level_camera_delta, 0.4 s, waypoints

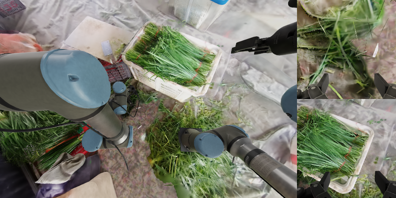R 372 313 286, 0 86 50, 100 2 -5, 87. L -192 835 232, 0 100 1, 58 0 -81, 88. Camera 942, -1 96 28, 100 2 0

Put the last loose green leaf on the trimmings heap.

L408513488499448500500
